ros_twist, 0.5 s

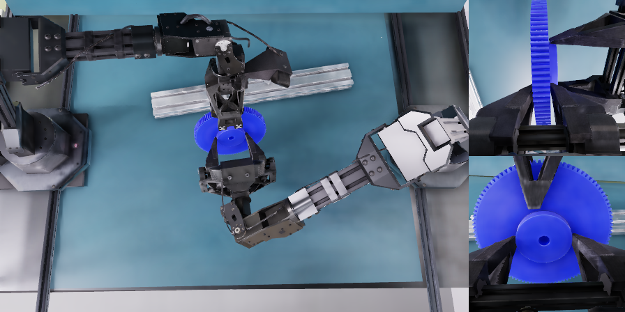R -21 17 140, 95 12 -29, 14 -99 3, 60. L 11 27 179, -30 -3 -95, -94 -14 30, 14. Camera -296 15 954, 28 0 -96, 0 -100 0

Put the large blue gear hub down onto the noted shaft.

right_twist: {linear: {x: 0.000, y: 0.000, z: 0.001}, angular: {x: 0.00, y: 0.01, z: 0.00}}
right_gripper: {position: 0.073}
left_twist: {linear: {x: 0.001, y: 0.000, z: 0.000}, angular: {x: 0.00, y: 0.00, z: 0.01}}
left_gripper: {position: 0.000}
